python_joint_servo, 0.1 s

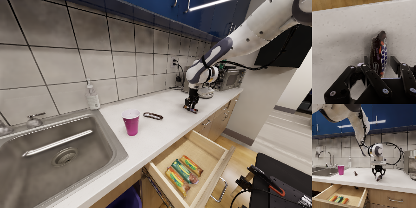R joints -20 38 -6 -96 5 134 -21, 616 -285 206, 0 0 -100, 16 99 0, 50. Camera 313 381 553, 65 -63 -42, -68 -73 3
arm.servo_j([-0.350, 0.667, -0.097, -1.676, 0.081, 2.335, -0.366])
arm.gripper.move(0.050)

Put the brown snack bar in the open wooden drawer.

arm.servo_j([-0.357, 0.668, -0.090, -1.675, 0.082, 2.339, -0.370])
